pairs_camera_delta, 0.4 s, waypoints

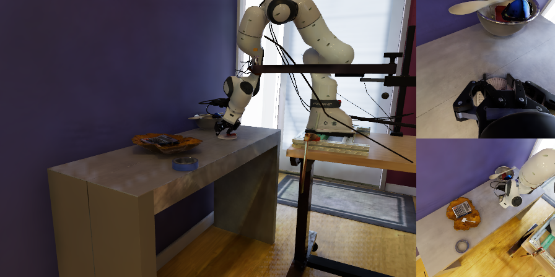R 78 -25 1619, -29 62 73, 90 -10 43, 60. Camera 336, 1 -98 -22

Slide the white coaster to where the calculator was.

position x=+30 y=+15 z=-36 rotation rx=+0.5 ry=-0.1 rz=+0.4 grip=+1
